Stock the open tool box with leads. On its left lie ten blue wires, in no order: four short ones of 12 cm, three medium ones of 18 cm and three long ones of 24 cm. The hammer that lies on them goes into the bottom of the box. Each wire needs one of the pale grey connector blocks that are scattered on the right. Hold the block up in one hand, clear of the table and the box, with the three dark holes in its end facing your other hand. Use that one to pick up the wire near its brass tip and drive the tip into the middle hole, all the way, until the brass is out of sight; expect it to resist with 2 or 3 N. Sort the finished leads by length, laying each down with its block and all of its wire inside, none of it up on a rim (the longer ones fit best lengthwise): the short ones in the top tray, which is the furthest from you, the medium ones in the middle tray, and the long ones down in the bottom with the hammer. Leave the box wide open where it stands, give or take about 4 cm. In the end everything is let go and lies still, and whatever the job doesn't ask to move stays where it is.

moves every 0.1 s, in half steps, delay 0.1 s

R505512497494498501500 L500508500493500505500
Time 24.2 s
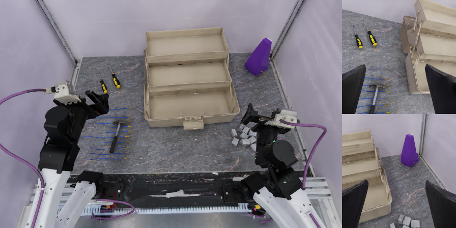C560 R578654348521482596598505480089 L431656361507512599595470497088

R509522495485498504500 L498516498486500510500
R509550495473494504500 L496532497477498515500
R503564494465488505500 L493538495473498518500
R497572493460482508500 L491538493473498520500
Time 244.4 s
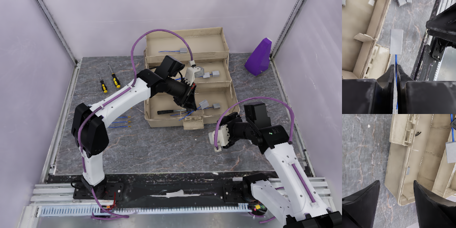C560 R547693347439569538477438575053 L523684367580560500534454418001

R574580481454558499500 L455498610563502526500
R569570482460554498500 L452496614564502528500
R561560483464548498500 L450494616564500530500
R559556487468544497500 L450494618564500530500
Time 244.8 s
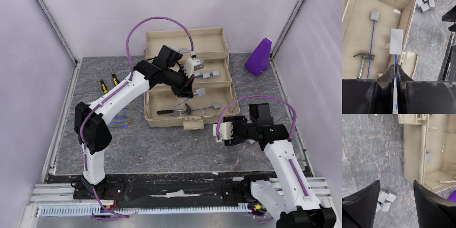C560 R554700347444573539496451587053 L520679379577562513532480408001

R559554487470544495500 L446494615564500532500
R557554486472544496500 L446492617562500532500
R556552488474544496500 L446488617562500534500
R558552491474544496500 L445484619562498534500
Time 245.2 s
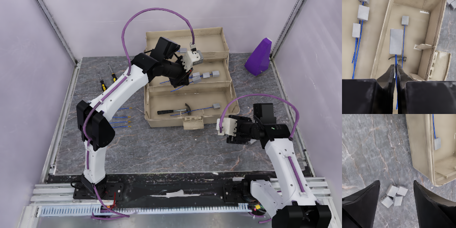C560 R559703348448575541512459590053 L517675392573563527529507404001

R560550493476544498500 L445482619564498534500
R558550493476544498496 L445482619564496534500
R556550490476542498500 L445478621564496532500
R554548490478542499500 L445474623564496532500
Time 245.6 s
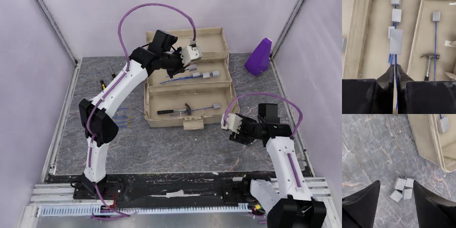C560 R565706348453577543528466590051 L513671405568561540523534409001

R554550490478542499500 L444468627564494532500
R556550488478544499500 L444462627566494532500
R554548488478544499500 L444462625566494532500
R554548488478544499500 L443462623564492534500
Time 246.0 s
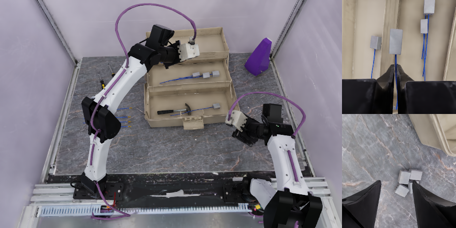C560 R570710349457578546543473586049 L508668418563557552515557419001

R554548488480544499500 L443460623564492534500
R555550486480544499500 L442458625563490536500
R557548486480546499500 L441460620563490536500
R557548486482546501500 L449492608549488534500
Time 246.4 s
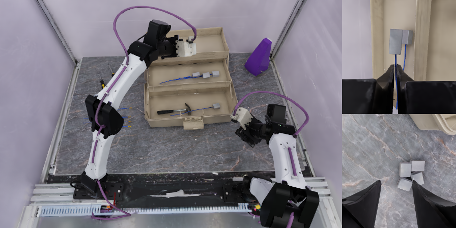C560 R576713349462579548557479579049 L504664431558551563504576435001

R556544488482546501500 L458518591536488530500
R552542488484542502500 L466532576524488526500
R546536491486538500500 L475534557517488521500
R540534492488532500500 L477526543512488514500
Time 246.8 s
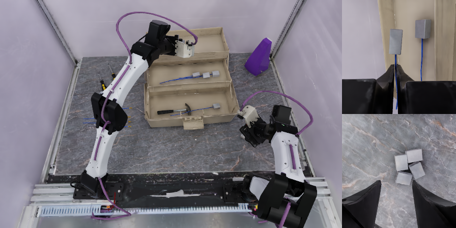C560 R581716350468579551570484569049 L502669441554549568494583445001

R536530489488528498500 L475518533510486512500
R532530489488526498500 L477510529509486507500
R526528486486522498500 L477510529509486507500
R528528486488522498500 L480514527507486507500
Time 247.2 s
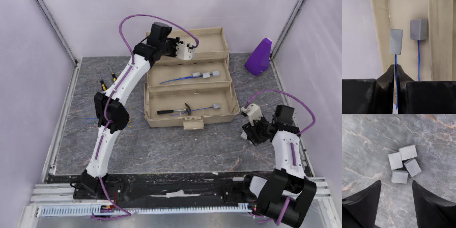C560 R584716352470579554576486563049 L503672442553551568491583445001

R530530486488524498500 L480516525507486507500
R534528489488526498500 L482512524507486507500
R530528488488522498500 L480506523509486507500
R528528486488520498500 L478508523507486507500
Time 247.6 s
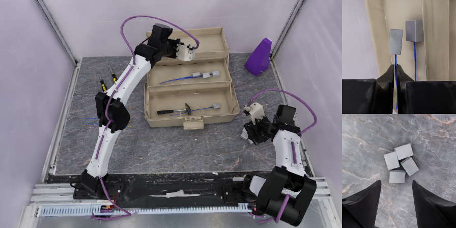C560 R586717353472578555580487559049 L503675443553552567491582443001

R526526486488520496500 L478508525507486507500
R524524486490516497500 L476506525507486507500
R521524485488514496500 L476504523507486507500
R519524483489514494500 L475504520507486507500
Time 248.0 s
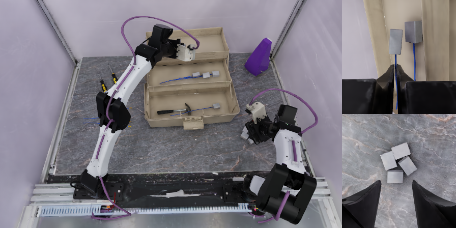C560 R587717353473578556582488556049 L503675443553552567490582443001

R517524480488512496500 L475502520507486507500
R517522480489512494500 L475502520507486507500
R515522482489510494500 L477502519507486507500
R510518485490508497500 L481502515507490505500
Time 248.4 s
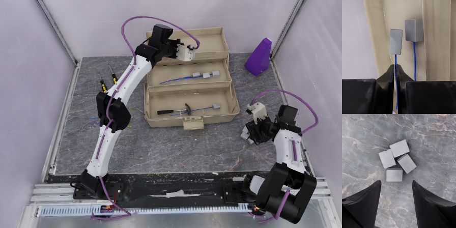C560 R588719353475579555584489554049 L502676444551553568491582444001

R507510491494504497500 L488500512506492503500
R503504496 L493502507
hold
hold
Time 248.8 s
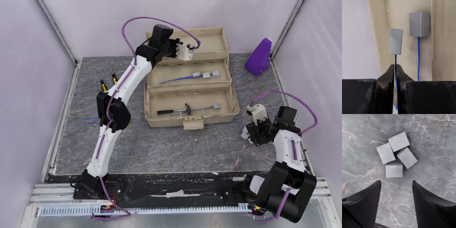C560 R590720351478582553585489552049 L501675446547551572492584446001

hold
L501494496
L503490496
L503490496
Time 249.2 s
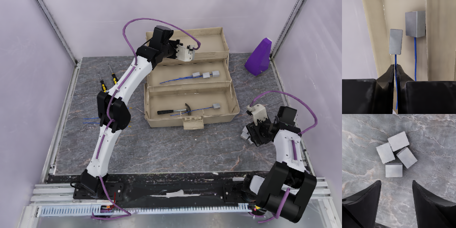C560 R590720351479582553585489552049 L500677446546552572491583445001

L500488498
L498488498
L498488498
L500488498
L500490498500502500514
L500492498500502500509
L499476494502502498507
L496466487505502497500
L488440472505502495500
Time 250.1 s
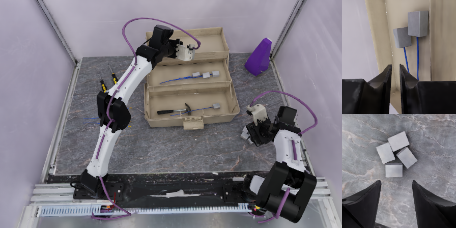C560 R590720351478582553585489552049 L500676446547552572491584446010

L482412459506502489500
L471416441500502488500
L461440425490504488500
L461478427481502489500
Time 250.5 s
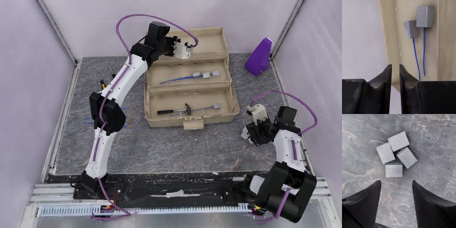C560 R590720351478582553585489552049 L497666440548550572492584447009

L456512431473500490500
L454540430467498493500
L451556424460500496500
L448554417460500496500
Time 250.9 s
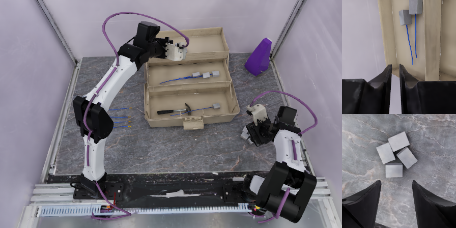C560 R590720351478582553585489552049 L491663429550553568494581441009

L447546413460500494500
L447546411460498494500
L449550413460498494500
L451560413460498494500
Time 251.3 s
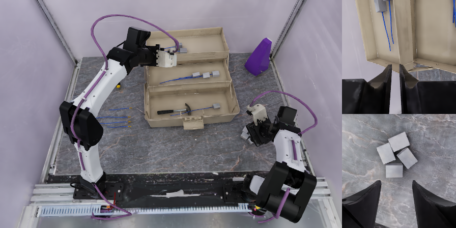C560 R590720351478582553585489552049 L482667419551562561495572431009

L452570416458500494500
L452576416458500494500
L454574418458500494500
L456574418460500494500
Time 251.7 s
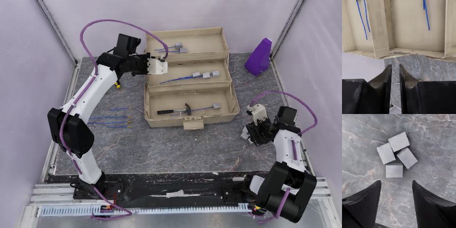C560 R590720351478582553585489552049 L474673408551568552496562422009

L458576419460500494500
L458582421460502494500
L459582423462502494500
L461584425463502492500
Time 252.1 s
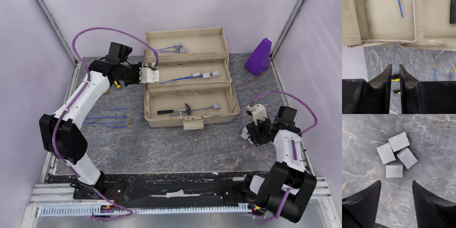C560 R590720351478582553585489552049 L467681399552574544498552414009

L461586425465504493500
L465582426465504493500
L467584428467506493500
L467586428465506493500
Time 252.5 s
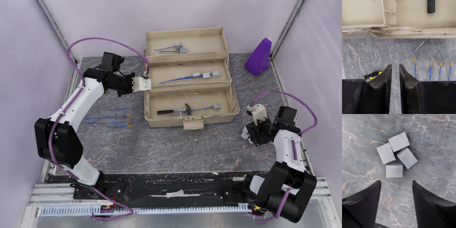C560 R590720351478582553585489552049 L459691391552578535500541409009

L469586428467506491500
L469586428465506491500
L470586429465506491500
L472584429467506491500
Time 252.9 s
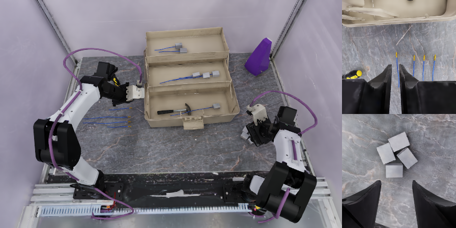C560 R590720351478582553585489552049 L453702385554580526501530405009

L470586431467506491505
L472584433467504491505
L477574442469504491500
L484566447471504491500
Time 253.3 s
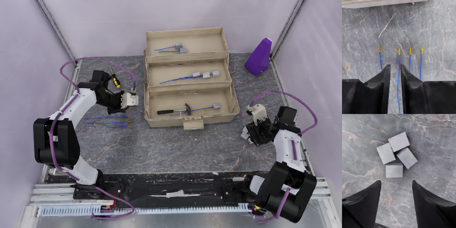C560 R590720351478582554585489552049 L446711379554582520502523403013

L490564450471506491500
L492560448473506492500
L493556450473504492500
L497552451473504492500
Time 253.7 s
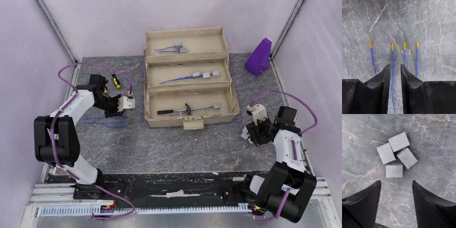C560 R590720351478582554585489552049 L443716377555582517501519402014

L499548453473504492500
L499548453473502492500
L499548451473502492500
L499546451473502492500
